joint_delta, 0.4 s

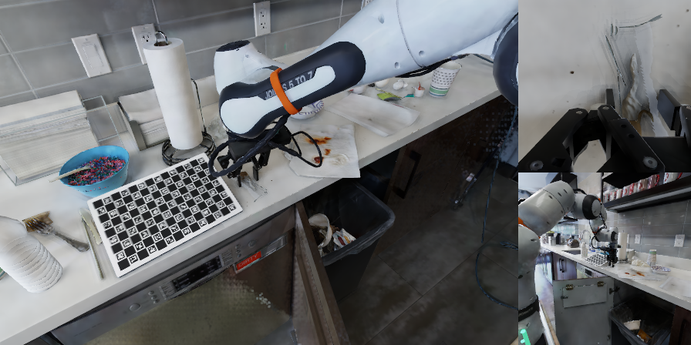R joints 12 45 11 -77 -9 121 29, 687 258 11, -2 0 -100, 9 100 0, 48. Camera 167 508 525, 66 -37 -65, -52 -85 -5

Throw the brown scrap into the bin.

R500493498475491530505453
